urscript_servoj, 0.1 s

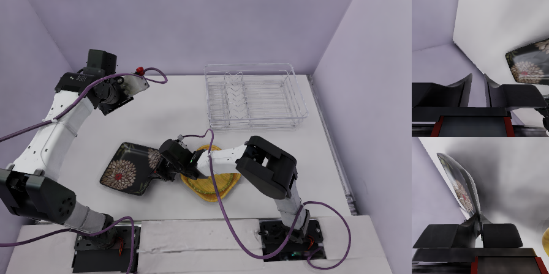R joints 61 119 69 6 -5 85, 213 174 38, 27 67 -69, -26 -64 -72, 5. L joints -12 89 91 -58 -12 51, 378 294 258, 59 9 -80, -67 -49 -56, 31. Camera -123 2 852, 52 -3 -85, -3 -100 2
servoj([1.0616, 2.0775, 1.1985, 0.1125, -0.0871, 1.4907]) # right
rq_move(240) # right
servoj([-0.2058, 1.5527, 1.5956, -1.0059, -0.2177, 0.8879]) # left
rq_move(166) # left

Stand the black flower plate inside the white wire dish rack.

servoj([1.0588, 1.9871, 1.1757, 0.1329, -0.0950, 1.4897]) # right
rq_move(255) # right
rq_move(165) # left
